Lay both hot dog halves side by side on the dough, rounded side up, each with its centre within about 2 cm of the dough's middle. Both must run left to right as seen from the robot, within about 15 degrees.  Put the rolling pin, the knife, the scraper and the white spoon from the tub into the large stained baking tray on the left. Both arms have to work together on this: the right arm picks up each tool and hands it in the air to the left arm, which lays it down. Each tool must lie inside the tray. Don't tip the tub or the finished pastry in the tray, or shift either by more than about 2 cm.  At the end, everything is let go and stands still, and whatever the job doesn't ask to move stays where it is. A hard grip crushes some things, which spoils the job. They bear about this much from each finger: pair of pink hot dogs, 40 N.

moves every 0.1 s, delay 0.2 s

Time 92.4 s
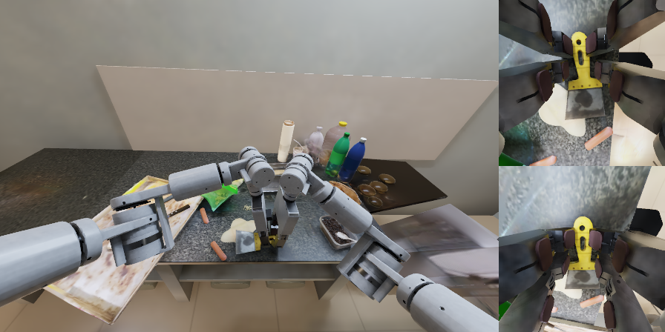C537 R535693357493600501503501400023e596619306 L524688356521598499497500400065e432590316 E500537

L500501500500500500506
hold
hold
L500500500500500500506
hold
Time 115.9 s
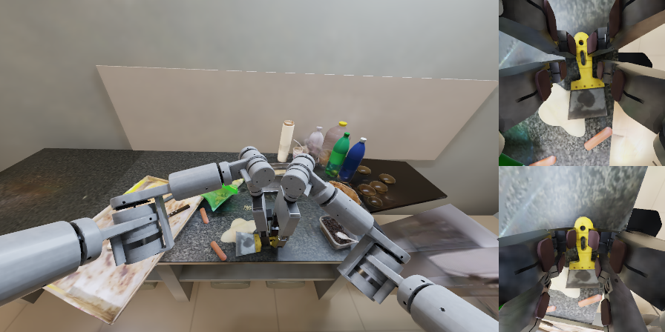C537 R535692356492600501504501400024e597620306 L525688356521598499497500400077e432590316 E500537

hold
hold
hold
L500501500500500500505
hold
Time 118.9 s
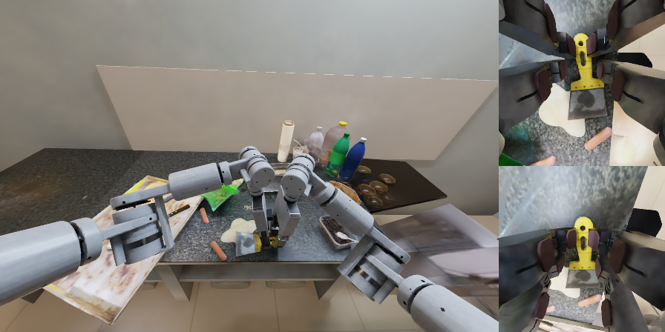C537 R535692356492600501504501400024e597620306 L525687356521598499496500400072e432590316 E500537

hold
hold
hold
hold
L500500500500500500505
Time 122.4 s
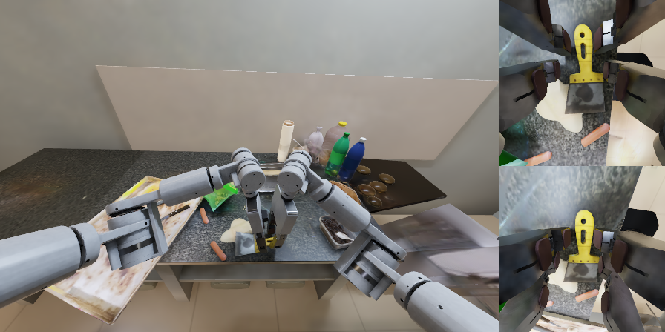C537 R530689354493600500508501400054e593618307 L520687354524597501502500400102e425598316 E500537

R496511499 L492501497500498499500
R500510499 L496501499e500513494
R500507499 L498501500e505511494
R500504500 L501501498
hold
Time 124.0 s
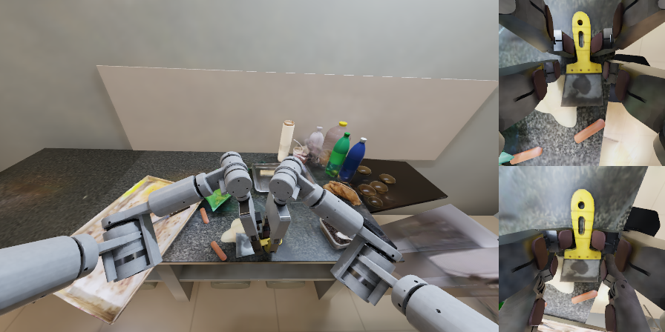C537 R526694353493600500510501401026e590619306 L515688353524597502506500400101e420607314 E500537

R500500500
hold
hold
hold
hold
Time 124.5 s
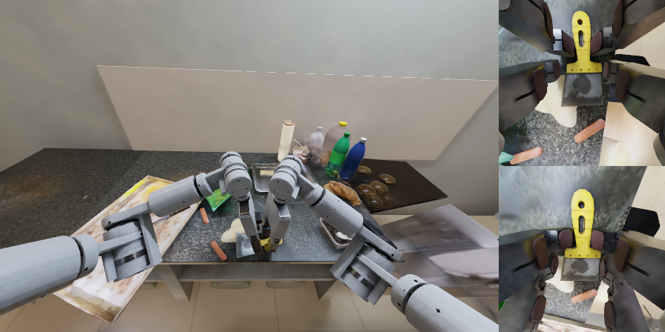C537 R526693353493600500510501401026e590619306 L515688353524597502506500400101e420607314 E500537

hold
hold
hold
hold
hold
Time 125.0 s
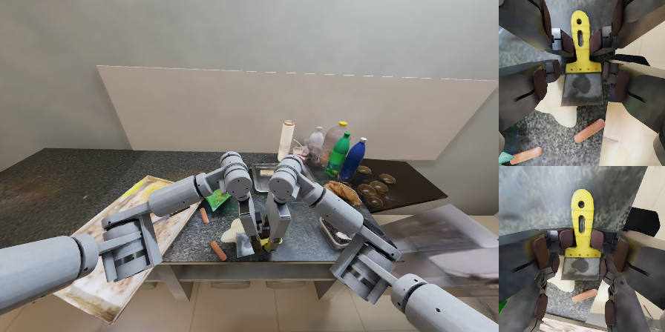C537 R526692353493600500510501401024e590619306 L515688353524597502506500400101e420607314 E500537

hold
hold
hold
R500497499501499500529 L503501498
R500492499501498500529 L505501495
R501495498501499500513 L504501496
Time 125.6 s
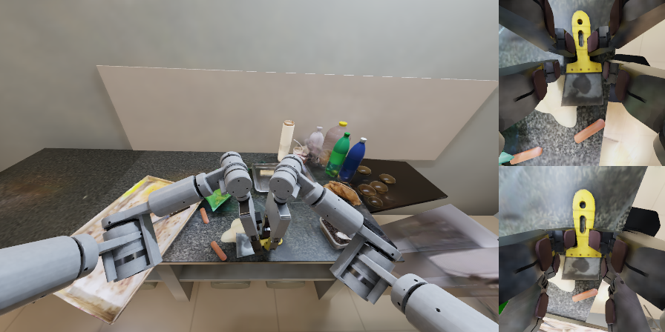C537 R525692354492600501511502401038e590619306 L515688352524597502506500400101e420607314 E500537

R502499497502499500500
R501503498
R500507499 Le506503497
R500508499 Le506503497
R500506499
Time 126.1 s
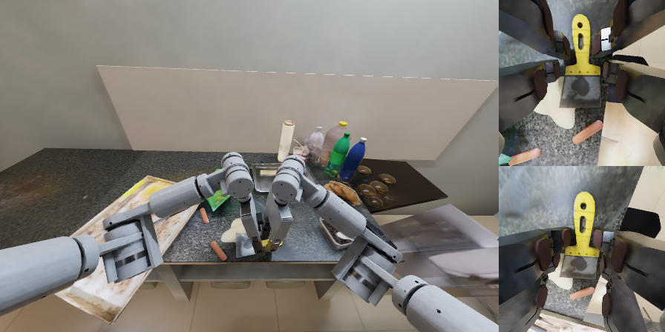C537 R526691352493600503512503401054e591620305 L516688351524597502506501400101e421607313 E500537

R500503500
hold
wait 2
R500502500500500500493
R500503500500500500493
R500502500500500500487
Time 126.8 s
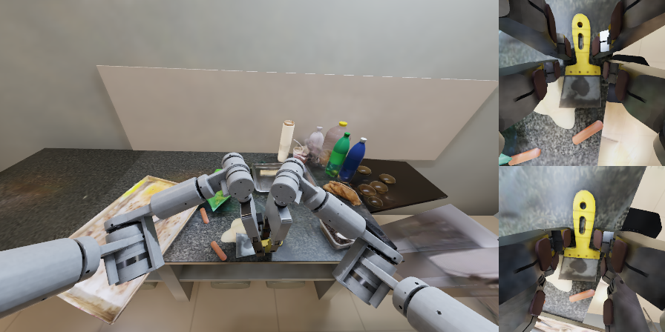C537 R526693352493600503512503401045e591621305 L516688351524597502506500400101e422608313 E500537

R500502500500500500487
R500502500500500500494
hold
hold
R502501500
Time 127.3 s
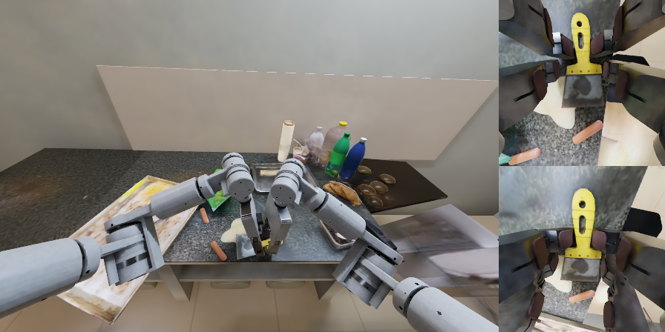C537 R526693352493600503512504401023e591621305 L516688351524597502506500400101e422608312 E500537

hold
hold
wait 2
R500496500499500500528 L500500497500499501500
R501492499499500500528 L500500494
R502495497499500500512 L500500496
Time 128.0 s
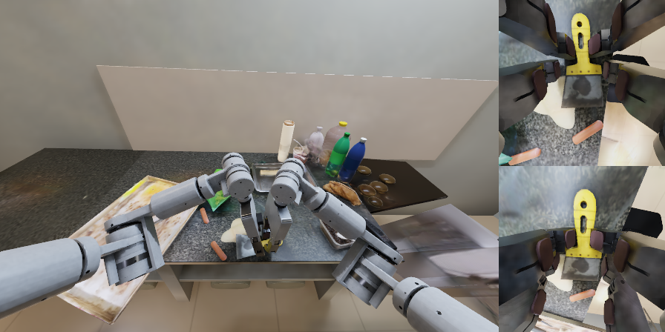C537 R526692352493600502512503401038e591620305 L516688351524597502506500400101e422608312 E500537

R502499495
R501504497
R500508499
R501507499
R500505500
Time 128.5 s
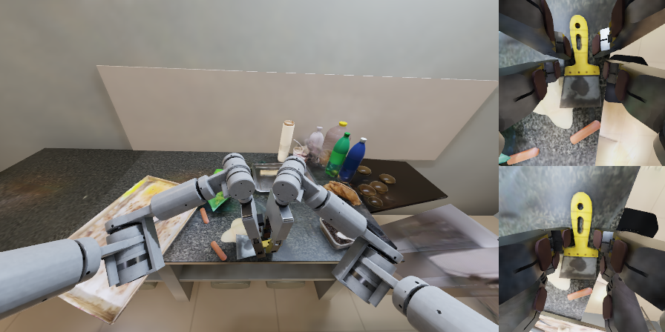C537 R527692351493600501513502401054e592620305 L517687350524597502506500400101e423608312 E500537

R500505500
R500505500
R500503500e504498502
Re504498502
R501502501
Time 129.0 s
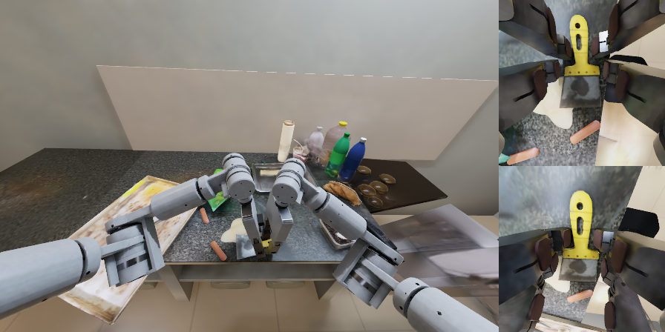C537 R527693351493600501512502401054e592621305 L517687350524597502506500400101e423608312 E500537

hold
R500502500
hold
hold
R501502499
R500502499
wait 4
R500503501
R500503501
R500503501
R500503500
R500500500
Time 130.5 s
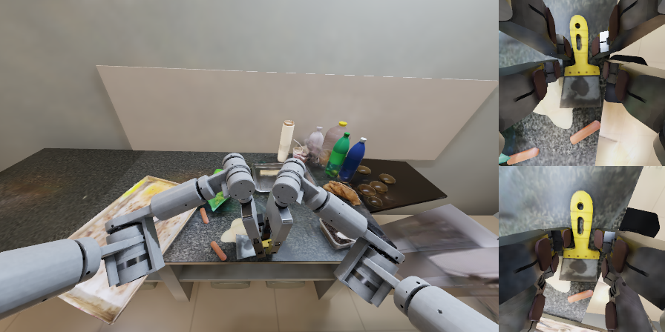C537 R527692351493600501513502401054e593620305 L517688350524597502506500400101e423608312 E500537

R500500500
R503498500
R501496500
R499498501
hold
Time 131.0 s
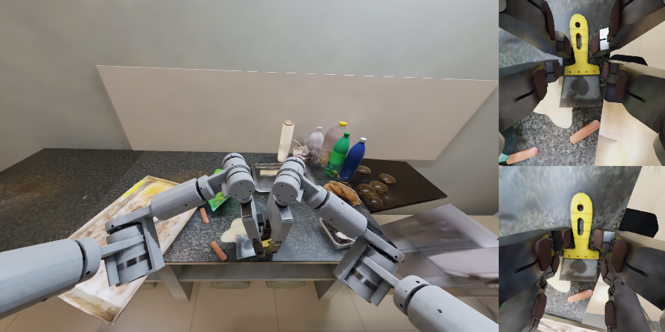C537 R527692351493600501513502401054e592620305 L516688350524597502507500400101e423608312 E500537

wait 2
R499503500
R499505500
R499505500
R500504500
R500503500
R500502500
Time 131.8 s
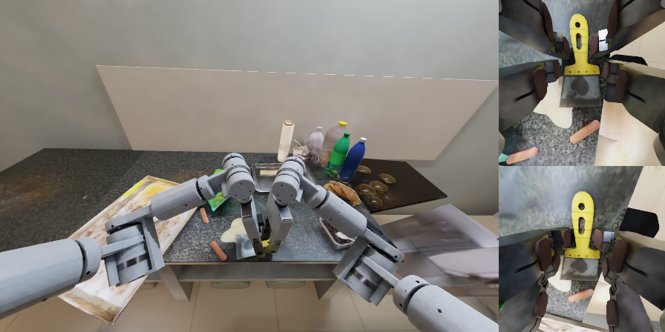C537 R526693351493600501512502401054e592620305 L516688350524597502507500400101e423608312 E500537

hold
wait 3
R500502500501500500493
R500503500500500500493
R500503499500500500487
R501502500500500500487
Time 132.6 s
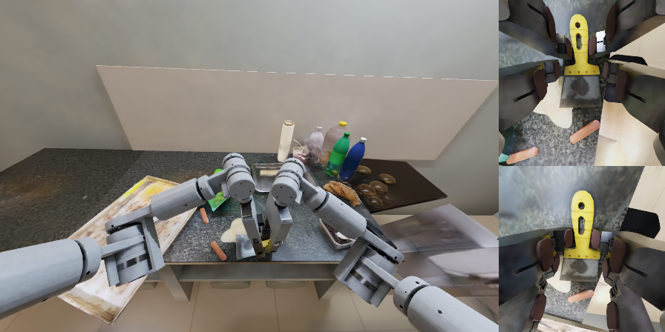C537 R526693351493600501512502401047e592620305 L516688350524597502507500400101e423608312 E500537

R500500500500500500495
R500500500
R500500502
hold
hold
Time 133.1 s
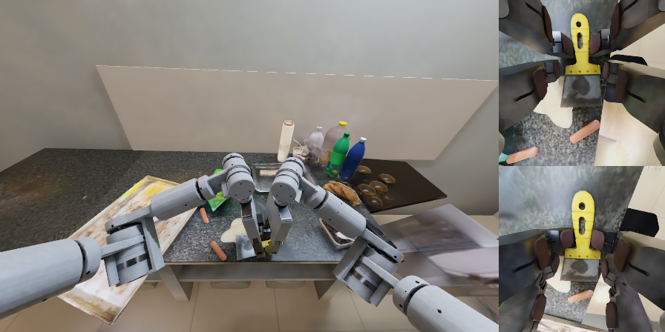C537 R526693351493600501513502401027e592620305 L516688350523597502507500400101e423608312 E500537

hold
hold
hold
hold
R500501500500500500505
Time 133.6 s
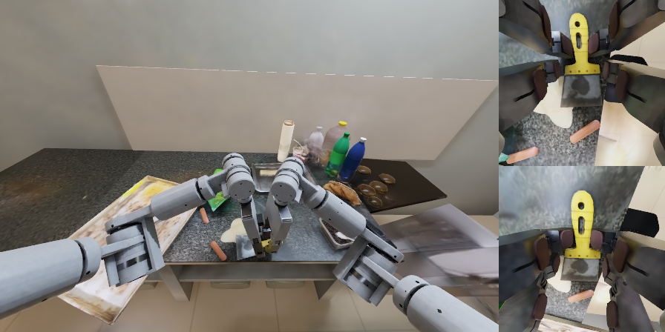C537 R526693351493600501513502401026e592620305 L516688350523597502507500400101e423608312 E500537

hold
hold
hold
hold
R500501500500500500505
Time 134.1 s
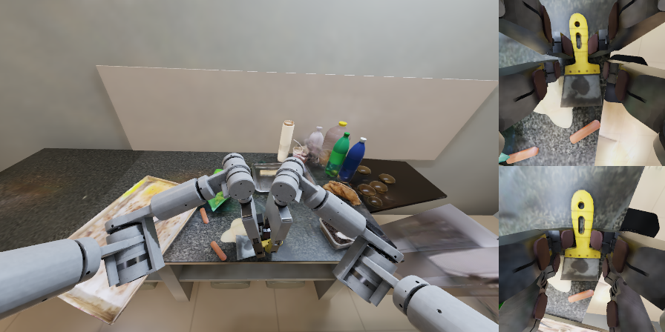C537 R526693351493600501513502401024e592620305 L516688350523597502507500400101e423608312 E500537

hold
hold
hold
hold
hold
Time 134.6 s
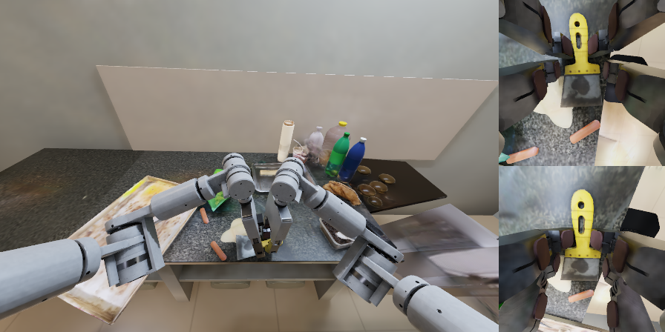C537 R526693351493600501513502401023e592620305 L516688350523597502507500400101e423608312 E500537

hold
R500500500500500500505
hold
R500501500500500500505
hold
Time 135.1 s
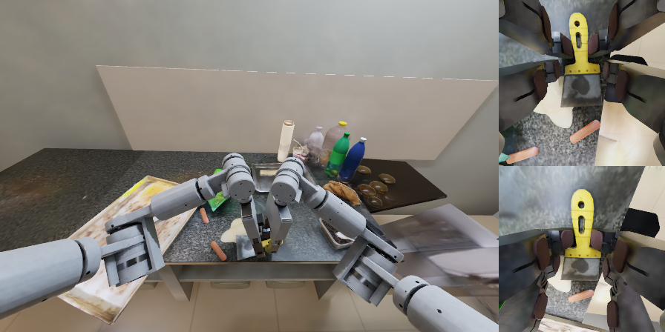C537 R526693352493600501513502401024e592620305 L516688350523597502507500400101e423608312 E500537

hold
hold
hold
R500500500500500500505
hold
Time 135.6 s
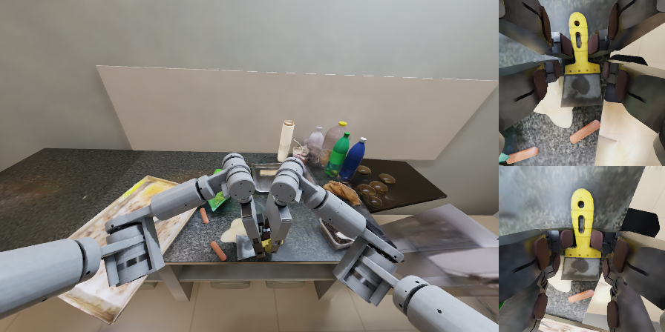C537 R526693352493600501513502401026e592620305 L516688350523597502507500400101e423608312 E500537

hold
hold
hold
R500501500500500500505
hold
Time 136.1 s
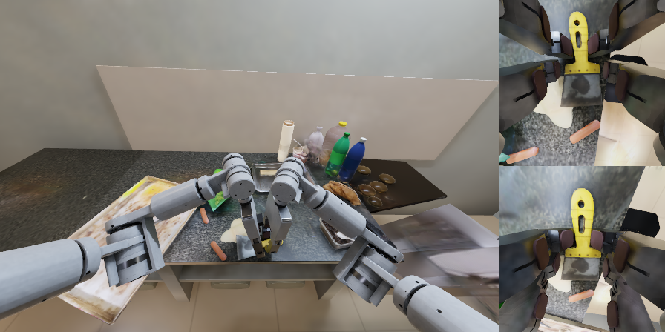C537 R526693352493600501513502401026e592620305 L516688350523597502507500400101e423608312 E500537

R500500500500500500505
hold
hold
hold
hold
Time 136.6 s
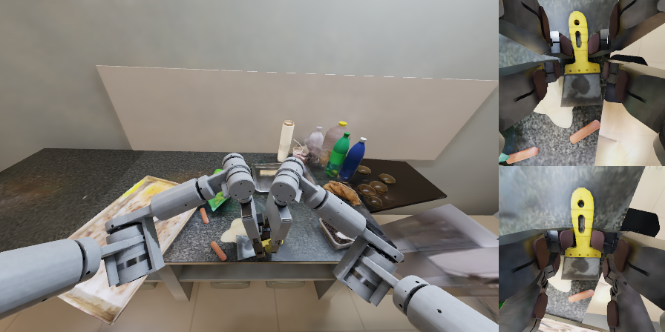C537 R526693352493600501513502401027e592620305 L516688350523597502507500400101e423608312 E500537

hold
hold
hold
hold
hold
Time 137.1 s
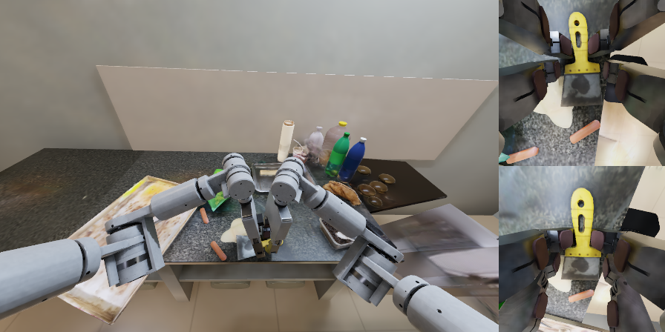C537 R526693352493600501513502401028e592620305 L516688350523597502507500400101e423608312 E500537

hold
hold
R500501500500500500505
hold
hold
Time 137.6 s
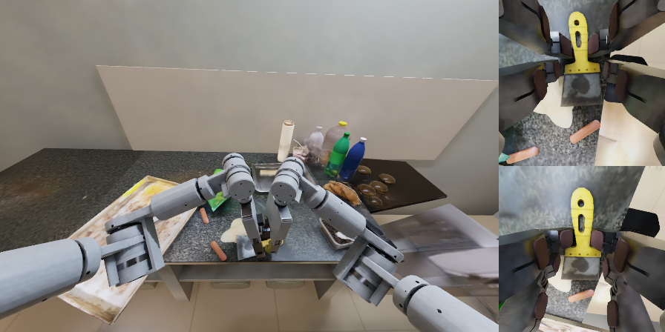C537 R526693352493600501513502401028e592620305 L516688350523597502507500400101e423608312 E500537

hold
hold
hold
hold
R500501499500500500505
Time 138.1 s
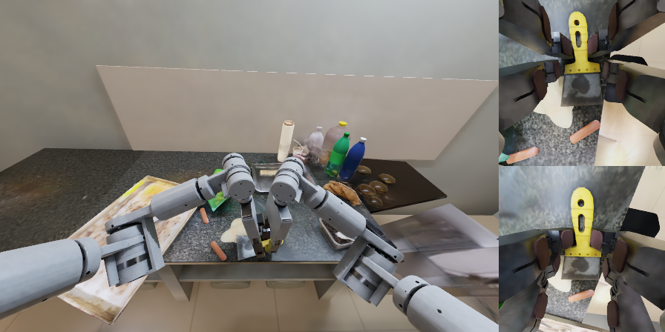C537 R526693352493600501513502401027e592620305 L516688350523597502507500400101e423608312 E500537

hold
hold
hold
hold
hold
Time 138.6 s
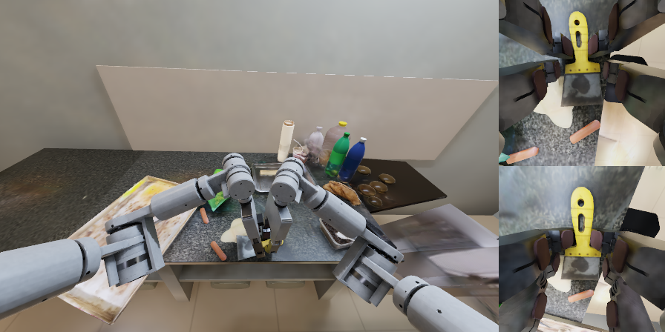C537 R526693351493600501513502401024e592620305 L516688350523597502507500400101e423608312 E500537

hold
R500500500500500500505
hold
hold
hold
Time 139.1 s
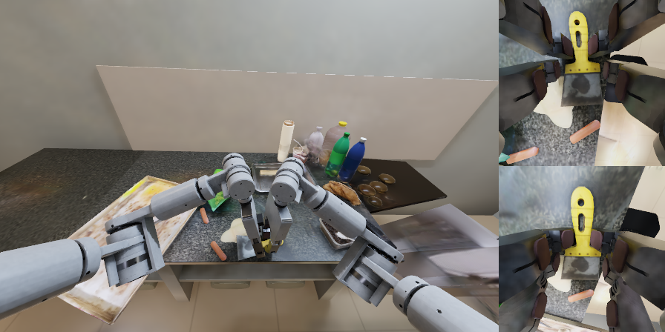C537 R526693351493600501513502401024e592620305 L516688350523597502507500400101e423608312 E500537

hold
hold
hold
hold
hold
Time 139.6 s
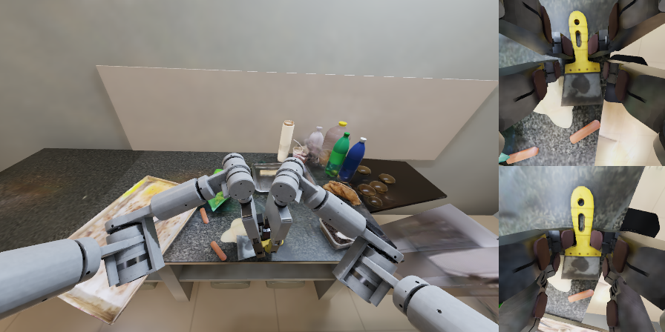C537 R526693351493600501513502401026e592620305 L516688350523597502507500400101e423608312 E500537

hold
hold
hold
hold
hold
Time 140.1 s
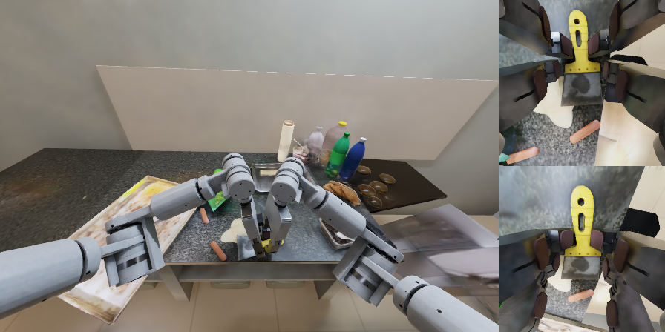C537 R526693351493600501513502401027e592620305 L516688350523597502507500400101e423608312 E500537

hold
hold
hold
hold
hold
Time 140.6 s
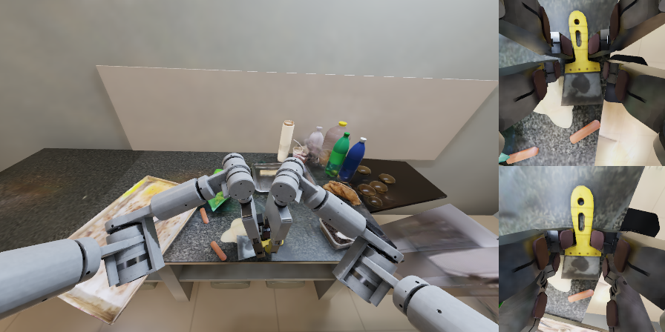C537 R526693352493600501513502401028e592620305 L516688350523597502507500400101e423608312 E500537

hold
R500500500500500500525
R501500500500500500531
R502500500500500500509
R503500500
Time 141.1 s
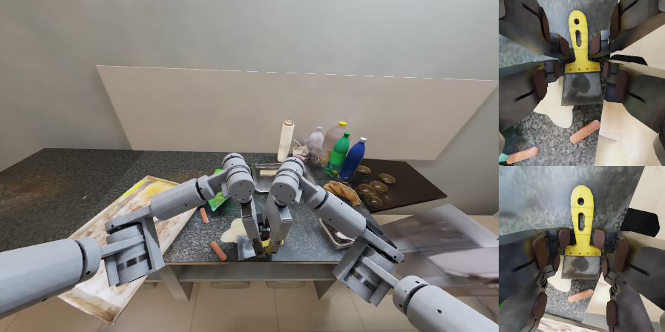C537 R526693351493600501513502401052e592620305 L516688350523597502507500400101e423608312 E500537

R503501500
R501502500
hold
hold
hold
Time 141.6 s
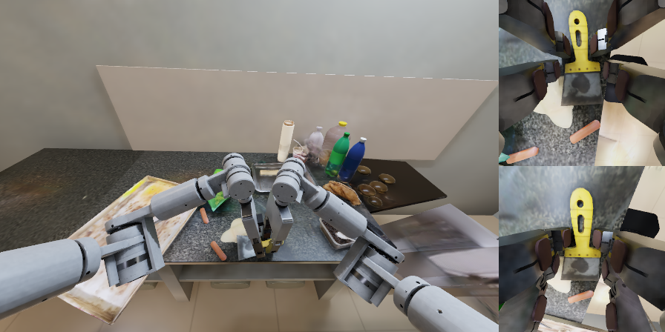C537 R527693351493600501513502401052e592620305 L516688350523597502507500400101e423608312 E500537

hold
hold
hold
R500501500500500500485
R500502500500500500485
R500501500500500500507
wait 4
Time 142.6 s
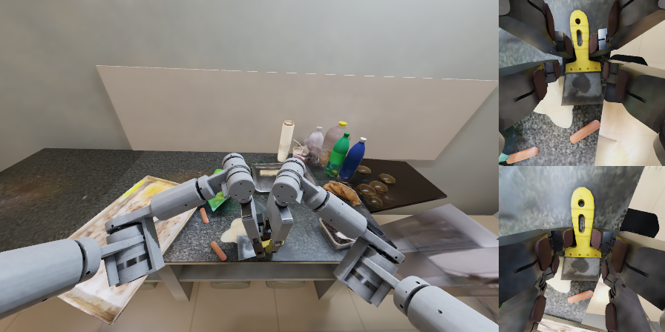C537 R527693351493600501513502401037e592620305 L516688350523597502507500400101e423608312 E500537

hold
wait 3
R500502500500500500496
R500502500
R500502500500500500509
hold
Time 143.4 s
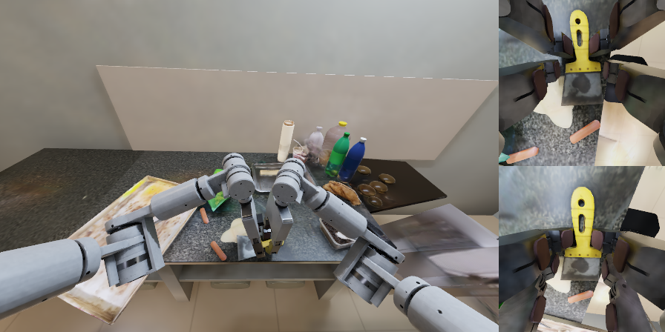C537 R527693351493600501513502401032e593620305 L516688350523597502507500400101e423608312 E500537

hold
R500501500500500500507
hold
R500501500500500500505
hold
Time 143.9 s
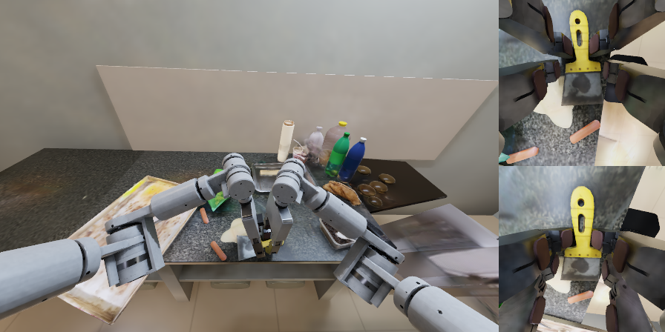C537 R527694351493600501513502401032e593620305 L516688350523597502507500400101e423608312 E500537

hold
hold
hold
R500500500500500500505
hold
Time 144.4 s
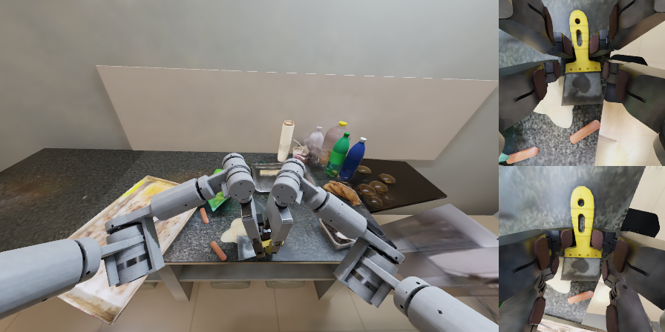C537 R527694351493600501513502401032e593620305 L516688350523597502507500400101e423608312 E500537

hold
hold
R501501500500500500496
R500502500
R500501500500500500506
hold
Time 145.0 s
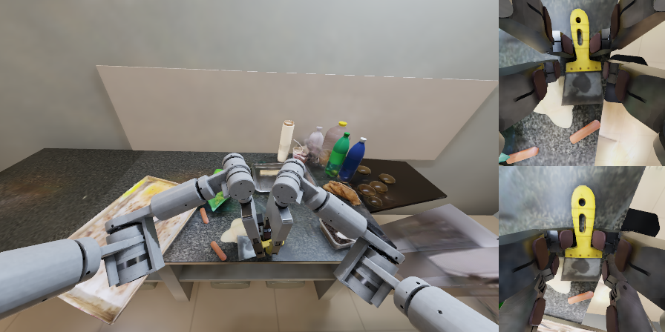C537 R527694351493600501513502401026e593620305 L516688350523597502507500400101e423608312 E500537

hold
R500501500500500500506
hold
R500500500500500500505
R500500500
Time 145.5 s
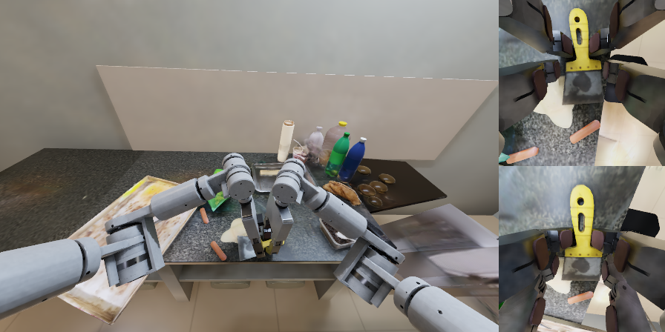C537 R527693351493600501513502401026e593620305 L516688350523597502507500400101e423608312 E500537

hold
hold
hold
R500500500500500500505
hold
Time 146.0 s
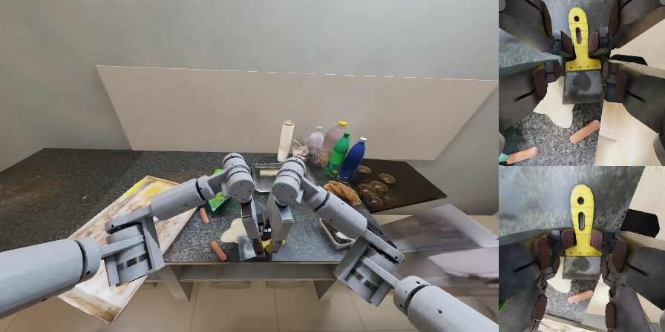C537 R527693352493600502513503401027e592620305 L516688350523597502507500400101e423608312 E500537

hold
hold
hold
R500501500500500500506
hold
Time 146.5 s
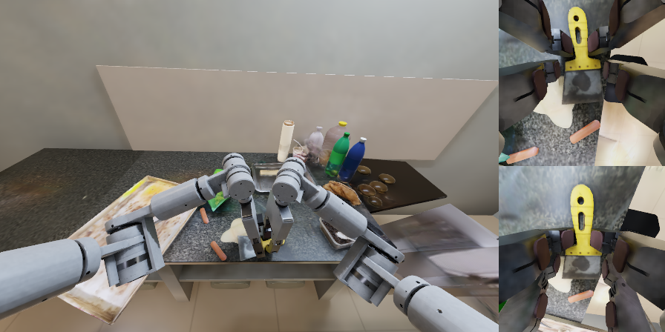C537 R527693352493600502513503401027e592620305 L516688350523597502507500400101e423608312 E500537

hold
hold
hold
hold
hold
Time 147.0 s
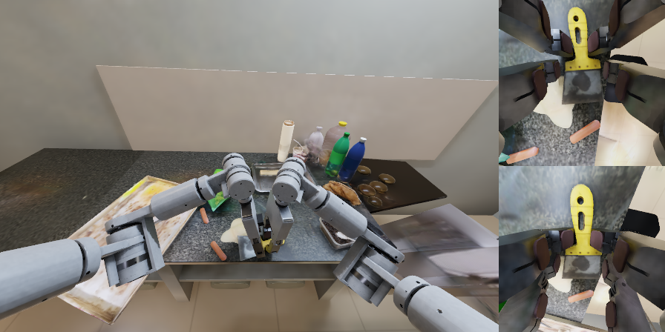C537 R527693352493600502513503401029e592620305 L516688350523597502507500400101e423608312 E500537

R500500500500500500505
hold
R500501500500500500505
hold
hold
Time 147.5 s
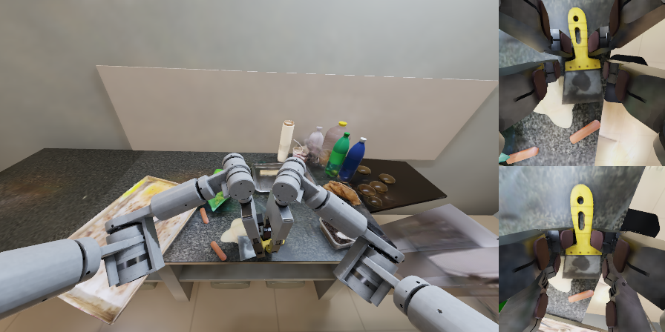C537 R527692352493600502513503401029e592620305 L516688350523597502507500400101e423608312 E500537

hold
hold
R500500500500500500505
hold
hold
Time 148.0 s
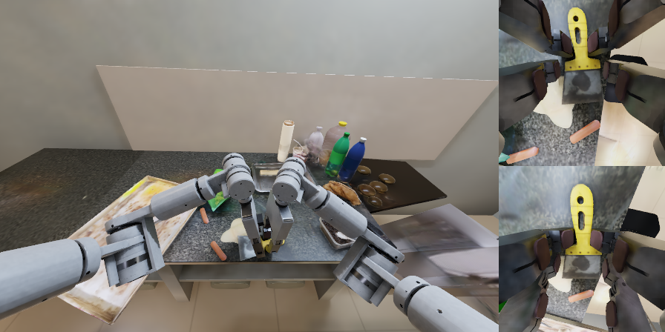C537 R527692352493600502513503401029e592620305 L516688350523597502507500400101e423608312 E500537

hold
hold
hold
hold
R500500500500500500505
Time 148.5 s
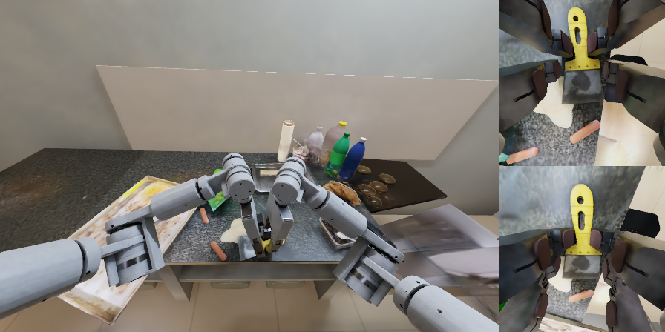C537 R527692352493600502513503401026e592620305 L516688350523597502507500400101e423608312 E500537

hold
hold
hold
hold
hold
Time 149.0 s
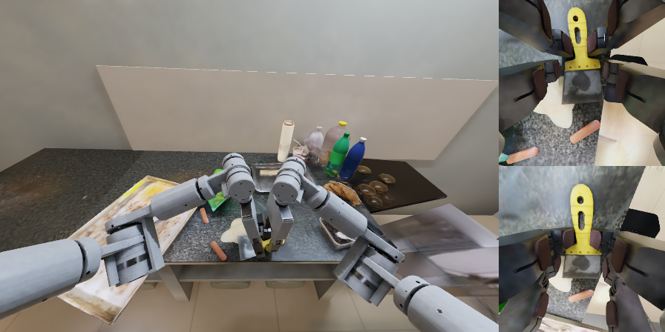C537 R527692352493600502513503401026e592620305 L516688350523597502507500400101e423608312 E500537

hold
hold
hold
hold
hold
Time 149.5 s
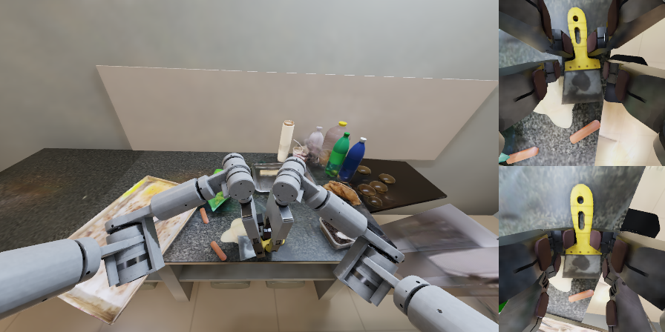C537 R527692352493600502513503401026e592620305 L516688350523597502507500400101e423608312 E500537

hold
hold
hold
R500501500500500500505
hold
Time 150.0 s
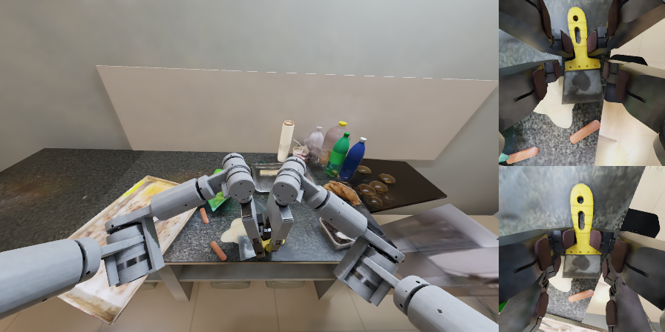C537 R527692352493600502513503401028e592620305 L516688350523597502507500400101e423608312 E500537

hold
hold
hold
hold
hold
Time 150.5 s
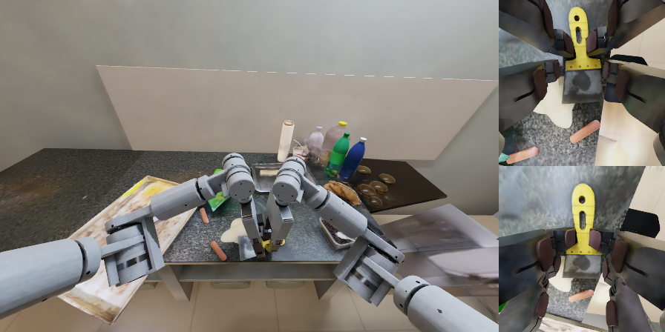C537 R527692352493600502513503401026e592620305 L516688350523597502507500400101e423608312 E500537

R500499500
R500497500
R500496500
R500496500
R500498500
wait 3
